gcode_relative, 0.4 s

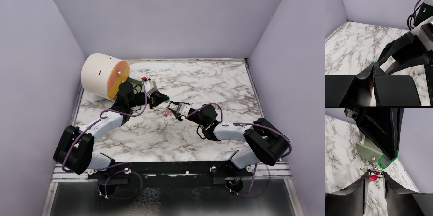R 277 -3 197, 43 90 4, 74 -38 55, 30. L 288 20 252, 26 -97 -1, -97 -26 2, 2. Camera -173 44 954, 50 -1 -87, -2 -100 0

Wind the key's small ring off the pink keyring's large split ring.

T1 G91 G1 X4.0 Y-1.5 Z2.7 A7.1 B14.2 C-0.8 S19.8
T2 G91 G1 X0.0 Y0.0 Z0.0 A0.0 B-0.1 C-0.2 S0.0
